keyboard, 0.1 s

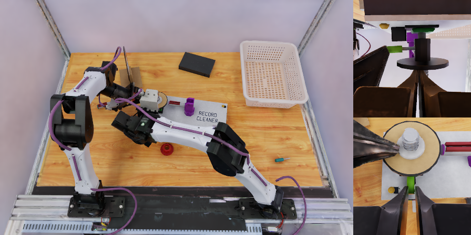R -88 846 500, 18 44 88, 98 -3 -18, 10. L -110 829 553, 75 66 0, 3 -3 100, 0. Camera 974, 0 87 50, 100 0 0

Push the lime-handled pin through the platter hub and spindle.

R> x10 L> a5 r1
